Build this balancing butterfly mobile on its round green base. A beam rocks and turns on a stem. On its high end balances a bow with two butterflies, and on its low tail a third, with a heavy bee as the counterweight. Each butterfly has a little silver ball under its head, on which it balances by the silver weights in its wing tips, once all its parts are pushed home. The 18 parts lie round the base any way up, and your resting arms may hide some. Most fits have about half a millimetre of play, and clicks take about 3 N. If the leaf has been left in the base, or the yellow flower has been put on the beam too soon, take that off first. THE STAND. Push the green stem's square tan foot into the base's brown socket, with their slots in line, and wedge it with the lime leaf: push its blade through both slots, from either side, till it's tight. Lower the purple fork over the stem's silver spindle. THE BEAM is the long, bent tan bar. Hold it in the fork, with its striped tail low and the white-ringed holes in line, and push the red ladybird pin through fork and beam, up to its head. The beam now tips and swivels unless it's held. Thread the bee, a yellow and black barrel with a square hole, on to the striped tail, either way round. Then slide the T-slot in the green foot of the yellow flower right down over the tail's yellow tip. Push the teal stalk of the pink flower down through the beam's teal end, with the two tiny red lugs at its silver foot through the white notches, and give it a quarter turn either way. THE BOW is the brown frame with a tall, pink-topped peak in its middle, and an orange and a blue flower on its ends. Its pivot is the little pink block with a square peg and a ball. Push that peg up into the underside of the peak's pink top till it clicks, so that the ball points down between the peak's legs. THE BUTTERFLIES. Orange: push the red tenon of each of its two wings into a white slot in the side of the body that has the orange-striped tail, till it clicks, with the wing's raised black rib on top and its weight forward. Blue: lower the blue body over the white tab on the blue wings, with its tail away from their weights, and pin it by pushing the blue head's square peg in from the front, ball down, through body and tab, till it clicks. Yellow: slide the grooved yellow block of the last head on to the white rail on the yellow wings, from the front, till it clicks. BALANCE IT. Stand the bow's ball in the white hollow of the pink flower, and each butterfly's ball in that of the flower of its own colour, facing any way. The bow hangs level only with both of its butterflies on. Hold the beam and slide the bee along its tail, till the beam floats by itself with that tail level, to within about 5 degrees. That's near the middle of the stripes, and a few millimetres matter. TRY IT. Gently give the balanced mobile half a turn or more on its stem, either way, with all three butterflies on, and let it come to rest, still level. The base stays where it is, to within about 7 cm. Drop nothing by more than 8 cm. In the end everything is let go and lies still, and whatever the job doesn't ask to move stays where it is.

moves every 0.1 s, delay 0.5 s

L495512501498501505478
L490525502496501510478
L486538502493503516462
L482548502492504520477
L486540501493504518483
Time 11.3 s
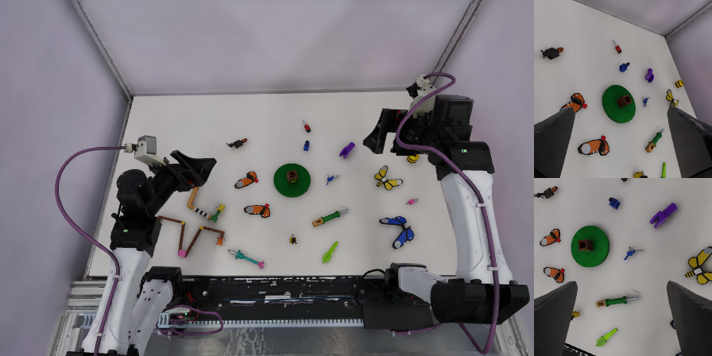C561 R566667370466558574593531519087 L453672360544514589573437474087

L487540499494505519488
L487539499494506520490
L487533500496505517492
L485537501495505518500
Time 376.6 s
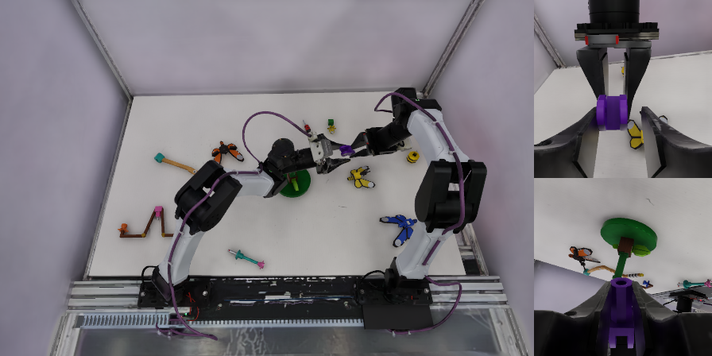C561 R557705384458590515521525406019 L553695379598488518520525405038

hold
hold
L500500499500500500463
L500500499500500500463
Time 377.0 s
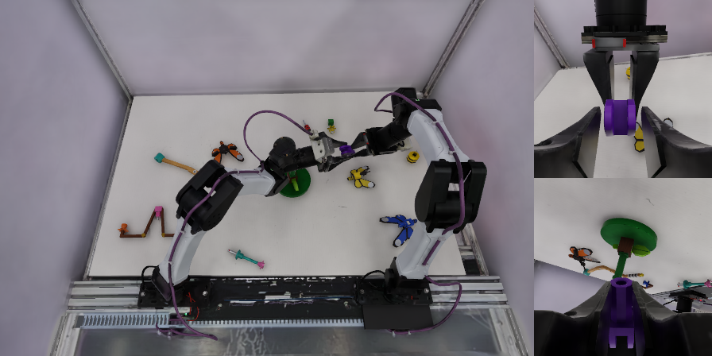C561 R557705384458590515521525406019 L554694380597487519522526406038

L500500499500500500474
L499499500500500500478
L499499500500500500478
L499500500500500500478
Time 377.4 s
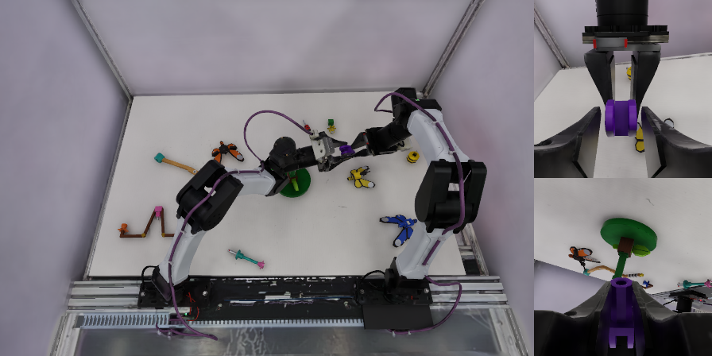C561 R557705384458590515521525406019 L554694380597487519522526406025

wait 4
R500500500500500500514
R500500500500500500511
R500500500500500500510
hold
R500499502
R500499502
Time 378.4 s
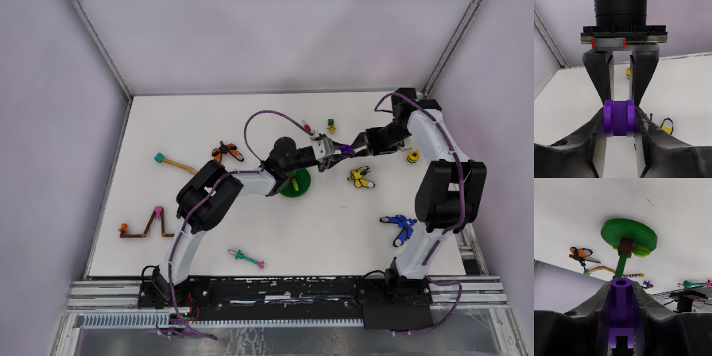C561 R557705384458590515521525405020 L554694380597487519521526406023

R500499502
R500499502
R501499502
R500499502
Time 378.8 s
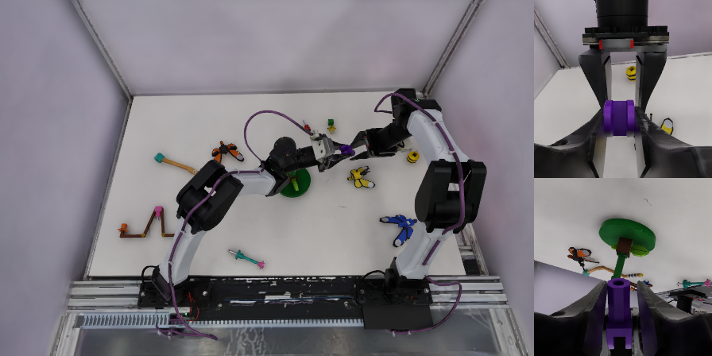C561 R558705384458590515521525406030 L554695380597488519521526406023

hold
hold
R501499502
R501499502
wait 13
R505488498
R511477495 L500500500
R513472494 L499499500499499500490
R513473491 L498498500499498500490
R507483488497500501500 L491492501495491501490
R502490487496499501500 L485484503491484502490
R500494489497499501500 L480476504488478503490
R500494492 L479468504487475502490
R500494494 L478472505486474502490
R500494495 L475484507484473504490
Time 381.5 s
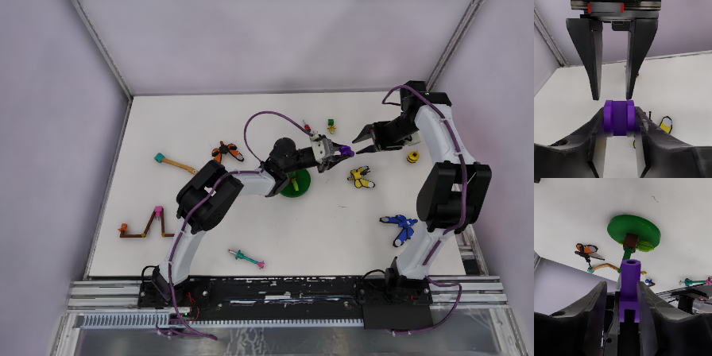C561 R561699385459590516521527406030 L552697380597490522524524406023

R500494496 L474495508482472505490
R500495497 L473500508481472506490
R500495498 L472500507481472506490
R499496499 L471499506481472505490
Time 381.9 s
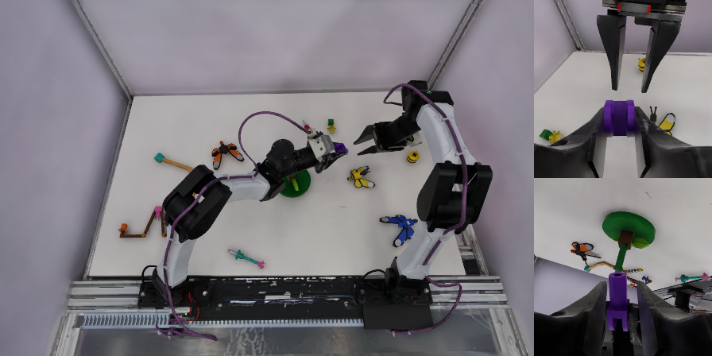C561 R561698383459590514521525406030 L547686380590493542543517411023

R499496499 L471498506482471505490
R499496500 L472495505483471504490
R499497500 L473490505484471503490
L472487505485471502490
